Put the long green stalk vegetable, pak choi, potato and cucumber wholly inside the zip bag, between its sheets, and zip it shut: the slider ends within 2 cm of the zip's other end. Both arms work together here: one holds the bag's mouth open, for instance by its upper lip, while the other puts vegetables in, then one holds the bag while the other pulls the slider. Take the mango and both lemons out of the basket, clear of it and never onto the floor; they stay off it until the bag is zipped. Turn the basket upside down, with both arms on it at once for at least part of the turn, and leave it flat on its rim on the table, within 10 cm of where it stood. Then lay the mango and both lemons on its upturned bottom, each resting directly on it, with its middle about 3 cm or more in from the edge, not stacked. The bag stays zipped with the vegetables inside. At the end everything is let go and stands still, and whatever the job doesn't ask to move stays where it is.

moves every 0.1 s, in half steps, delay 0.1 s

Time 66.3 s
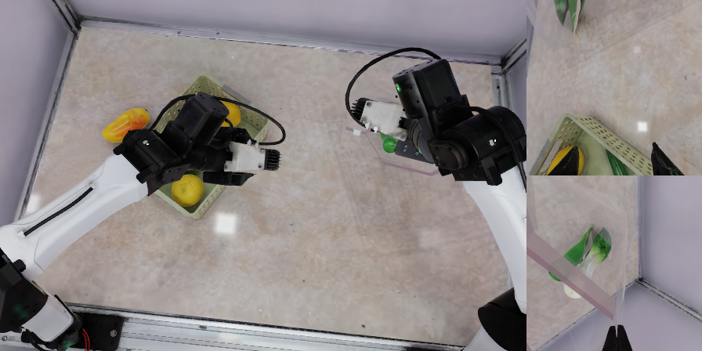C571 R566658332519580558520439577001 L495687325559578522493532406055

R498500498 L438554526458460540500
L436556524458460540495
L436558522458460540500
L435570516458462540500
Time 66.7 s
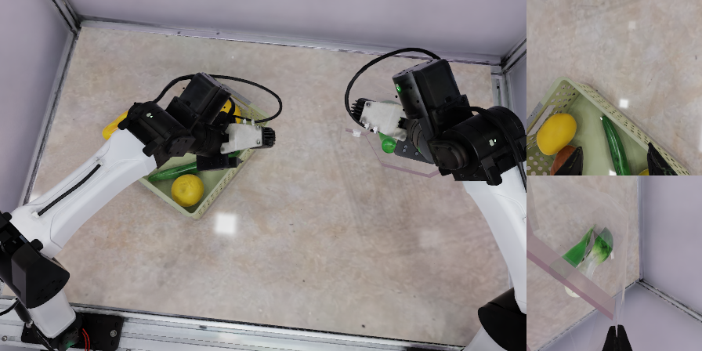C571 R566658332518580557521440577001 L488690331543588519507518402049

L439574510461466538500
L446572505465472534500
L456566500472478527500
L468558499478482520500
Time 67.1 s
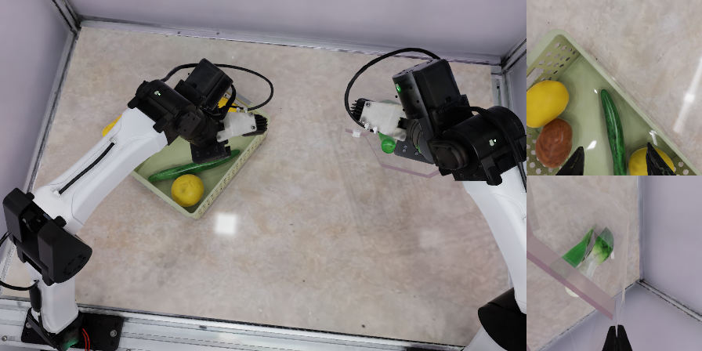C571 R566658332518580557521440577001 L481696334527595512519507402048

L476552498481486516500
L482548500485488513500
L486548501485490511500
L486544501487490511500
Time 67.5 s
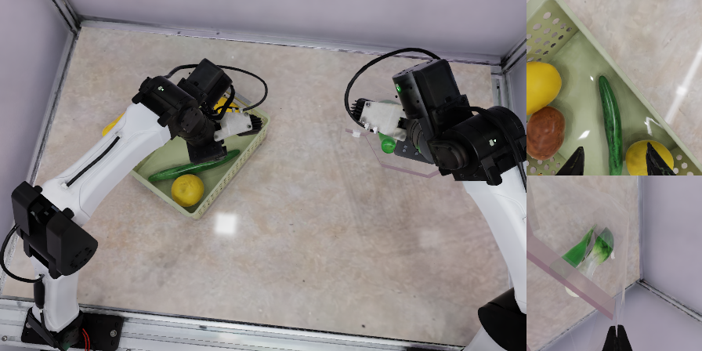C571 R566658332518580557521440577001 L477700335521597509524503403048

L486544503487490511500
L486544503487490509500
L490538503489492509500
L494534501491494507500
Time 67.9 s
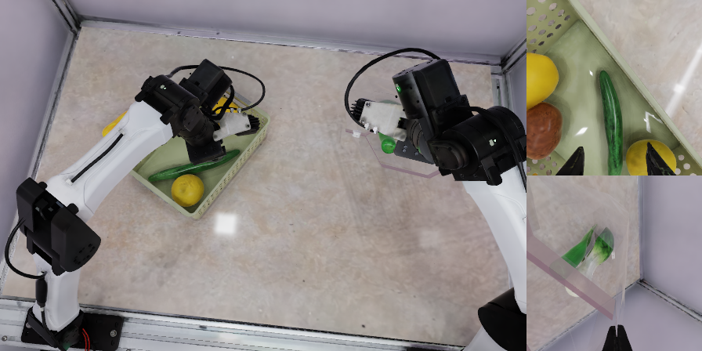C571 R566658332518580557521440577001 L476702335519598507527502404048

L496530498491496507500
L498528498490496505500
L498528496490496505500
L498528498490496505500
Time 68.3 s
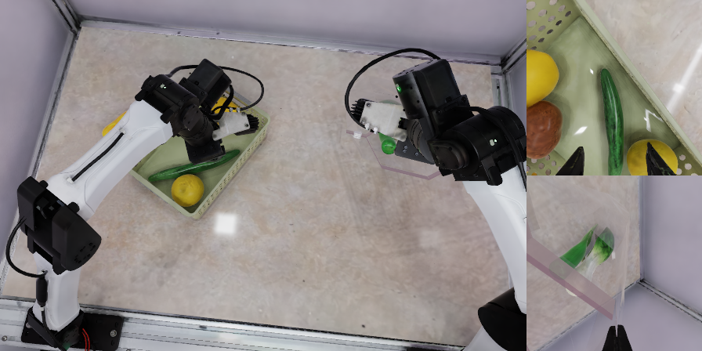C571 R566658332518580557521440577001 L475703335518598507527501404048

L498526496492496505500
L498516496494498505500
L498504498
hold
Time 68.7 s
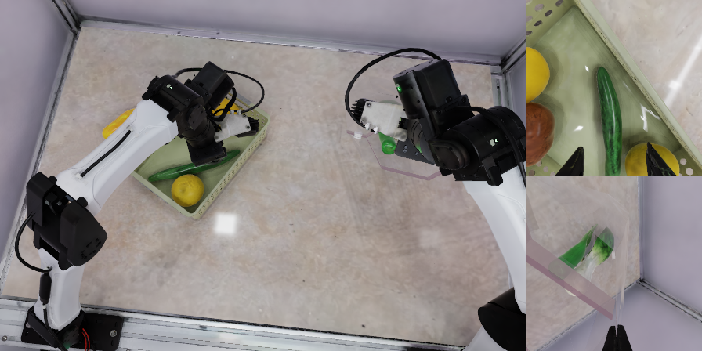C571 R566658332518580557521440577001 L475707335515599503529499404048

hold
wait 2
L509524507502496496500
L517546514503492490500
L522568518505490487500
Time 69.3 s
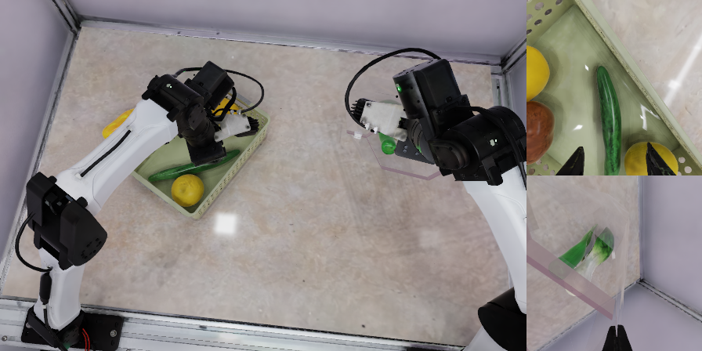C571 R566658332518580557521440577001 L475707335515599503529499404048

L526578520505490487500
L526554520505492485500
L530544519505494487500
L527540513503498488500
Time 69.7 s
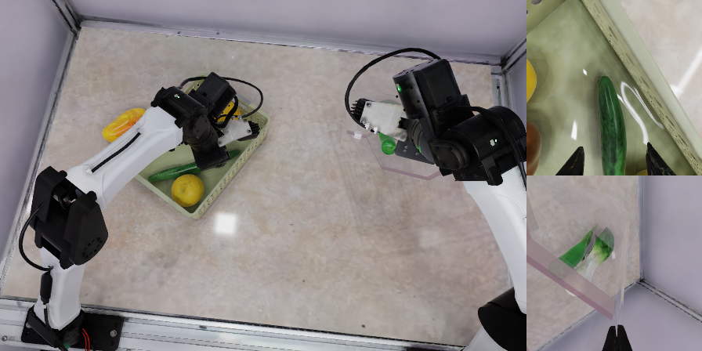C571 R566658332518580557521440577001 L476716337517598505534499406048

L523544506501498492500
L518540498499500492500
L516536496499500494500
L516530498499502494500
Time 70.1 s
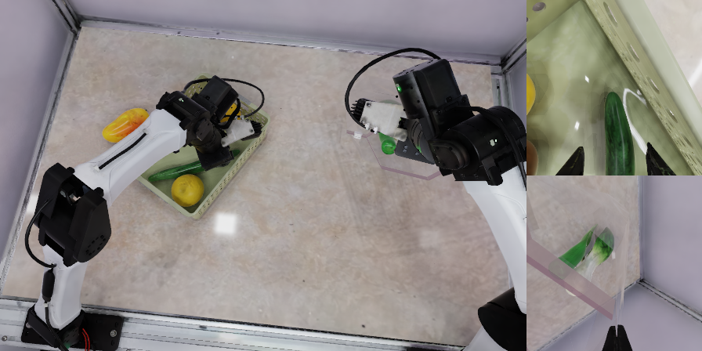C571 R566658332518580557521440577001 L478721339519598507536500407048

L516530498499502494500
L516532496497502494500
L514532495
L513532493
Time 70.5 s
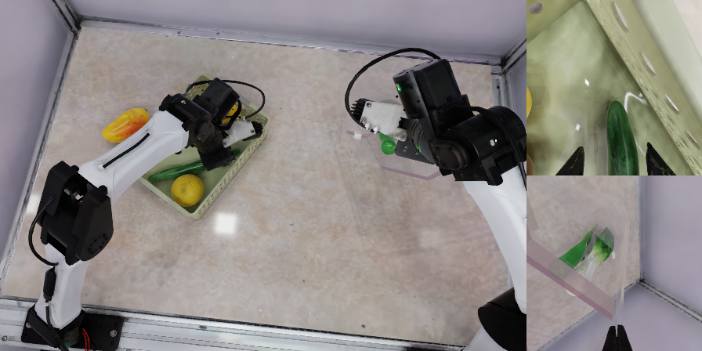C571 R566658332518580557521440577001 L478723340519598508536501407048

L511526491
L511522491498502496495
L511516491498502496495
L509514491498502496490
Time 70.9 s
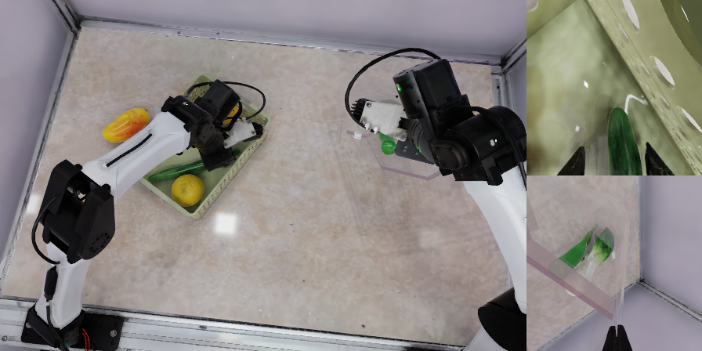C571 R566658332518580557521440577001 L479725340519598508536501407045

L509514489496502496490
L509514491498502496490
L509512491498502496490
L507508491498502496490
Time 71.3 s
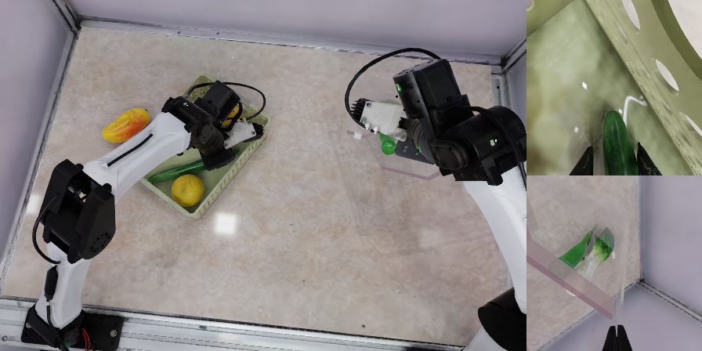C571 R566658332518580557521440577001 L479726340520598508536500407031

L508502495498502496490
L506500497500502498490
L504500498500502498490
L504500498500502500490
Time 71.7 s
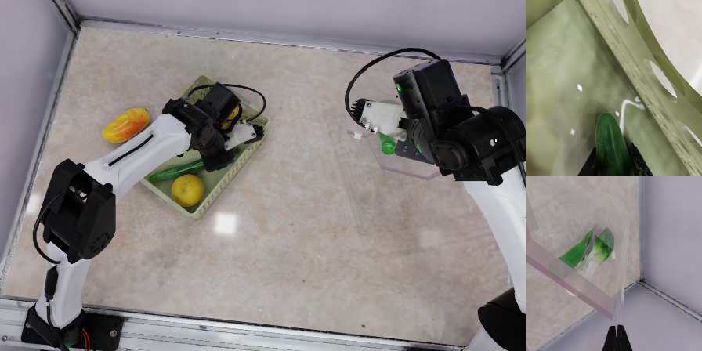C571 R566658332518580557521440577001 L479727339521598507536499407023

L504500498500500500495
L504500498500500500495
L502500498500500500495
L502500498500500500505
